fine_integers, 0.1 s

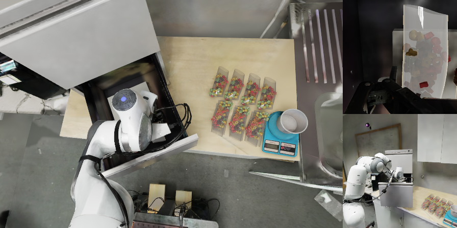R 596 -20 142, 0 0 -100, -39 92 0, 82. Camera 438 -208 952, 24 12 -96, 3 -99 -11
59555,-2038,14162,6293,-30757,-51,8206

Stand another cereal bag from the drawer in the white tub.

59593,-2101,12667,6192,-30770,-28,8148
